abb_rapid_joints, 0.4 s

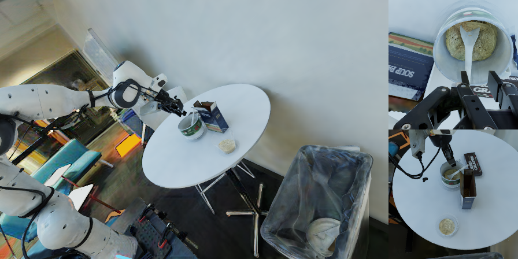R joints 1 2 -2 -123 -1 141 -13, 615 -10 142, 27 -3 -96, -19 98 -9, 30. Camera 239 -762 519, 39 77 -50, 60 -63 -50
MoveAbsJ [1.2,1.7,-1.7,-122.8,-1.3,141.3,-12.8], vmax, fine, tool0;
g_MoveTo 29.8;

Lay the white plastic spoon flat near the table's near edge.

MoveAbsJ [1.0,6.1,-2.3,-124.6,1.3,149.2,-15.2], vmax, fine, tool0;
g_MoveTo 29.9;
